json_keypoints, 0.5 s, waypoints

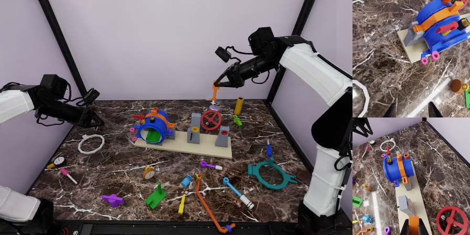R 403 -161 314, 22 80 -56, 93 -35 -14, 9. L 323 299 189, 37 -56 -74, -53 -78 33, 38. Camera -173 -25 634, 76 3 -65, 2 -100 -2
{"right": {"points": [376.8, -257.1, 381.1, 389.6, -156.1, 316.0, 416.8, -166.4, 311.9]}, "left": {"points": [278.9, 365.7, 278.6, 307.7, 276.0, 198.8, 338.5, 321.4, 179.9]}}

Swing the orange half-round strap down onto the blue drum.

{"right": {"points": [392.9, -174.0, 367.1, 405.2, -76.1, 298.0, 424.4, -81.6, 296.6]}, "left": {"points": [228.3, 408.1, 269.8, 254.5, 296.0, 225.1, 294.6, 330.4, 200.5]}}
